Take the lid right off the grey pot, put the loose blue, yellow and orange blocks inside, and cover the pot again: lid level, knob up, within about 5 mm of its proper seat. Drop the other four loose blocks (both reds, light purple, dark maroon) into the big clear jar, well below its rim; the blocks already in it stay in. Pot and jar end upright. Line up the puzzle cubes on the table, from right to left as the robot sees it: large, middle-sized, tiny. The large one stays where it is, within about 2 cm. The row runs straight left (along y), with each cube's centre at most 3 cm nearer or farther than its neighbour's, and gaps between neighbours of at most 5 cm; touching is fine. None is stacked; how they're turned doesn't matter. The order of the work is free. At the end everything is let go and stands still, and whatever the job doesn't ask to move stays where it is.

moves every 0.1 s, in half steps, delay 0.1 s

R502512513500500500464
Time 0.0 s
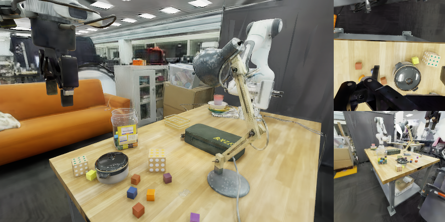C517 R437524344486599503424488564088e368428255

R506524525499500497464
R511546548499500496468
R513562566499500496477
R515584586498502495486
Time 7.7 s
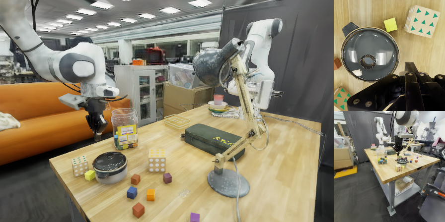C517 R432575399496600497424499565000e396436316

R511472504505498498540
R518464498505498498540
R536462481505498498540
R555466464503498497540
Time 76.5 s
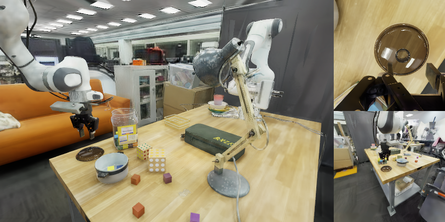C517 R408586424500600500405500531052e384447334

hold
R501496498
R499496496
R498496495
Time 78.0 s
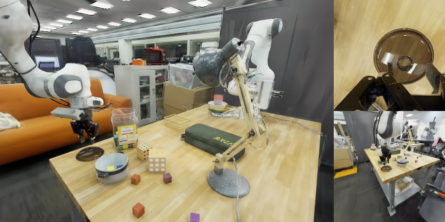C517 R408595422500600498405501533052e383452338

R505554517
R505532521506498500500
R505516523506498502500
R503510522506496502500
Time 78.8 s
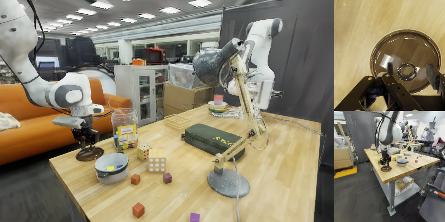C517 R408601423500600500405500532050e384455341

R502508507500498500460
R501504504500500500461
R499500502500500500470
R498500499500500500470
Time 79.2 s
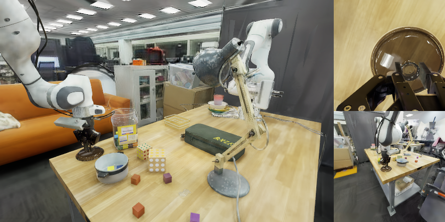C517 R409602425500600500405500532030e385457342

R499500497500500500470
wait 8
R499490497
R499480497
R499454496
R502430494
R516404474501500503490
R529388449
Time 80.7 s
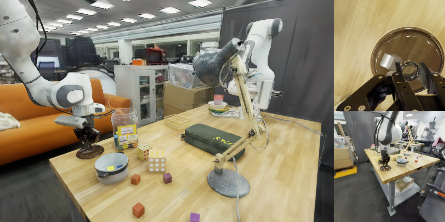C517 R409599426500600502405499532030e385455341

R554388411498500506490
R575396382496500505490
R590416364497500508490
R595432355497500508490
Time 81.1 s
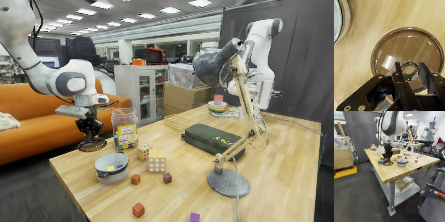C517 R419585416498600503405497532030e389445331

R588454363497500508490
R580468375498500506490
R568480397
R561488417501500504490
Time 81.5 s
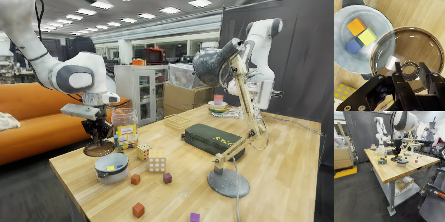C517 R433582401495600502405495532030e394439322

R551494439
R545498456501500503490
R528496474
R513492486
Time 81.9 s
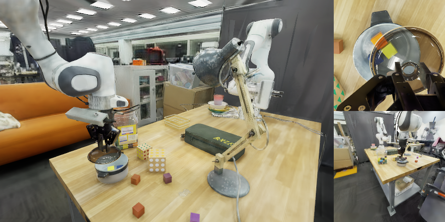C517 R441583392493600502406493532030e397438319

R505492491
R502492494
R502492494
R502492494
R502492494
R502492494
R499492496
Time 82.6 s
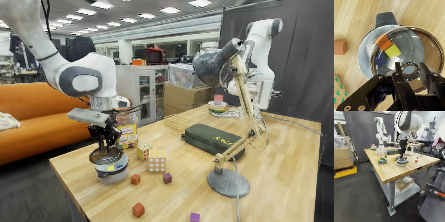C517 R442583391493600502406492532030e397438319

R497492497
R496494499
R496496499
hold
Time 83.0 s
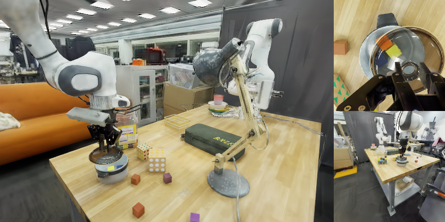C517 R442582391493600503406493532030e397437318

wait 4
R509504499
R518506496
R525512494
R530518493
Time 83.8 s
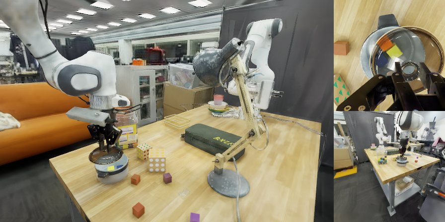C517 R443582390493600503406493532030e397437318

R527524497
R526530498
R520532503
R516532508
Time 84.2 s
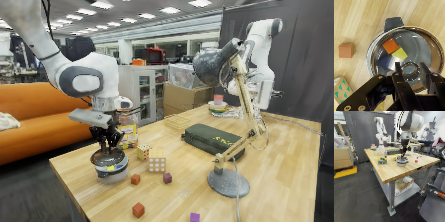C517 R445583388493600502406492532030e398438318

R515526512
R512520513
R512516515
R512514515
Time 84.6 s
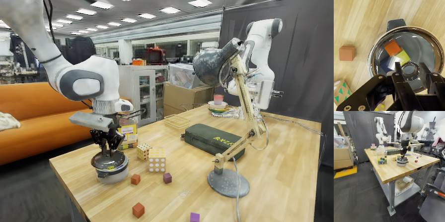C517 R445585387493600502406493532030e398439319

R512512515
R512512515
R510512514
R507510511
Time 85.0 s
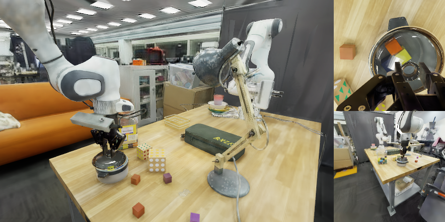C517 R446585388493600502406493532030e399439320

R504508508
R501502503
hold
R496498499
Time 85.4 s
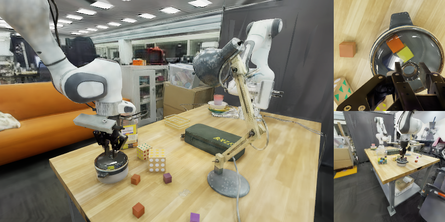C517 R447587390493600503406493532030e400440321

R496498499
R497498497
R497498497
R497498497
R497498497
R497498497
R497498497
R499498496
R502498494
R505498493
R509498493
R506498494
R506498494
R503498497
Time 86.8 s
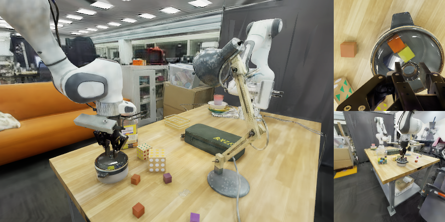C517 R448587389493600503406493532030e400440321

R501498496
R501498496499498502520
R501498496499498502520
R501498496499500502520
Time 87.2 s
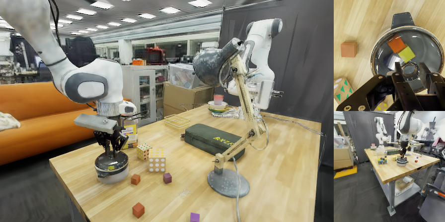C517 R448587389493600503405493532034e400440321

R501498498499500502513
hold
hold
hold
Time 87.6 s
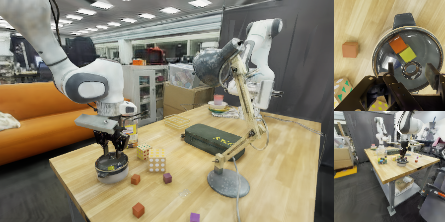C517 R448587389493600503405492532050e401440321

hold
hold
hold
hold
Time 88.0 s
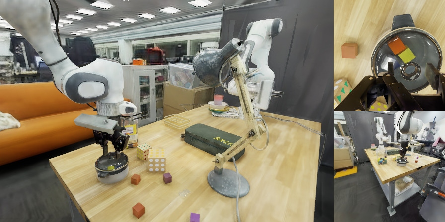C517 R448587389492600502405492532050e400440321

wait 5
R500484500
R500466500
R508448488501504498505
R517436476499508497505
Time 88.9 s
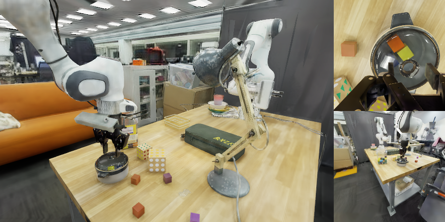C517 R448585389492600503405491531051e400440320

R537448447498514495500
R550464422496518494500
R565488393494522494500
R573506375494526494500
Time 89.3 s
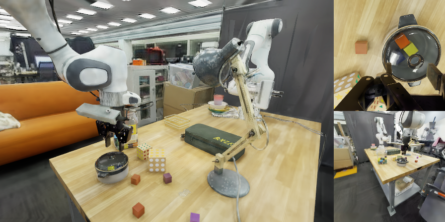C517 R454577385492600504407491536055e400436314

R578520366493528491500
R583528366493530489500
R581534376495528490500
R577538383495526490500
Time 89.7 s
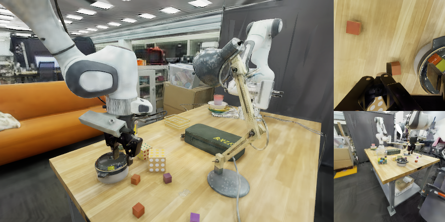C517 R466580366494600502414493550055e403435310

R571544400495522490500
R564548412497518490500
R553554434497516490500
R543556449497514490500
